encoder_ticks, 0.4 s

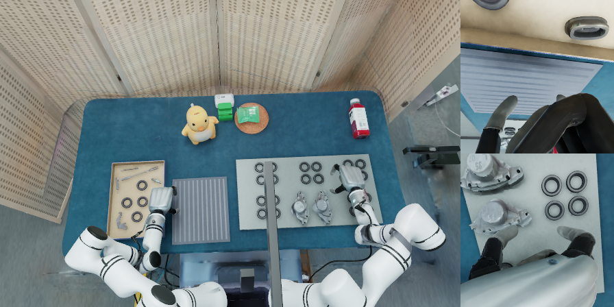R joints 42 -61 -10 -102 -42 60 -7, 396 -369 111, 4 25 -97, 99 -16 0, 57, tips 24 91 125, 19 138 143, -2 80 88, -16 86 79, -35 85 78. L joints -40 -78 7 -112 40 78 32, 352 250 69, 10 -46 -88, 98 18 2, 53, tips -8 84 128, 4 128 154, 10 74 84, 22 85 73, 39 88 65. Camera 58 49 1342, 36 -2 -93, -4 -100 0
2529,1359,1933,884,1569,2730,1973,57,24,91,125,19,138,143,-2,80,88,-16,86,79,-35,85,78,1591,1158,2123,771,2498,2934,2415,53,-8,84,128,4,128,154,10,74,84,22,85,73,39,88,65

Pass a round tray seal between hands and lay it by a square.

2529,1359,1933,884,1569,2730,1973,60,24,92,124,19,137,143,-2,80,88,-16,86,79,-35,85,78,1679,1211,2108,919,2482,2842,2244,61,-8,85,128,4,127,154,10,74,84,22,85,73,39,88,65
